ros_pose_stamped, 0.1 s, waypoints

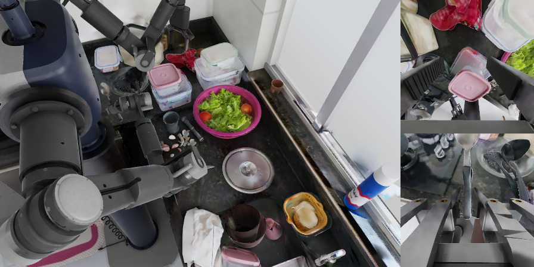R 93 278 111, -16 66 -73, 97 24 0, 18. L 445 418 261, -9 1 -100, 65 -76 -6, 74. Camera 185 -616 1068, 19 54 -82, 94 -33 0
right_pose: {position: {x: 0.0932, y: 0.2784, z: 0.1106}, orientation: {x: -0.573, y: -0.734, z: -0.226, w: 0.286}}
right_gripper: {position: 0.0183}
left_pose: {position: {x: 0.4446, y: 0.4176, z: 0.2607}, orientation: {x: -0.937, y: -0.346, z: 0.039, w: 0.019}}
left_gripper: {position: 0.0739}

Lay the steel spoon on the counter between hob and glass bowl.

right_pose: {position: {x: 0.0802, y: 0.3033, z: 0.0668}, orientation: {x: -0.579, y: -0.732, z: -0.220, w: 0.284}}
right_gripper: {position: 0.0101}
left_pose: {position: {x: 0.4445, y: 0.4180, z: 0.2606}, orientation: {x: -0.938, y: -0.345, z: 0.039, w: 0.020}}
